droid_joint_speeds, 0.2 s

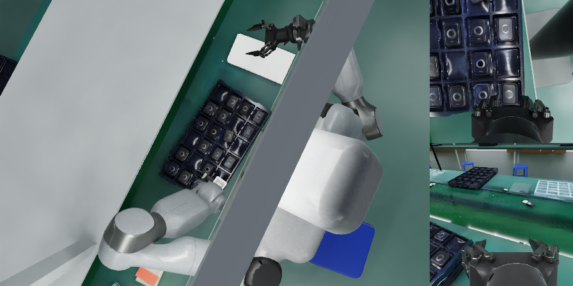R joints 83 -73 -87 115 5 -30 -78, 299 -452 202, 75 32 -58, 37 -93 -3, 89. L joints 129 82 -55 -135 -92 30 -21, 182 122 101, 0 -1 -100, -99 17 0, 46. Camera 208 25 1480, 3 -6 -100, -90 -43 0

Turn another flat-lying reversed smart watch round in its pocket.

[0.00, 0.00, 0.00, 0.00, 0.00, 0.00, 0.00, 0.00, 0.07, 0.00, 0.02, 0.04, 0.02, -0.01, -0.02, 0.50]
